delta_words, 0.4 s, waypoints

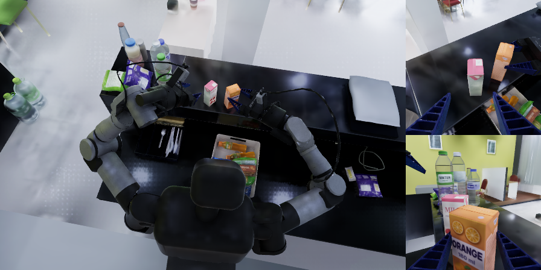R 146 854 642, -83 -9 55, 56 -3 83, 60. L -20 770 598, 60 47 64, 73 1 -69, 60. Camera 1352, 2 89 46, 100 -2 0

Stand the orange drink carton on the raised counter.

R right 1 down 2 tipaway 0 open 18 L right 0 tipaway 0 open 1
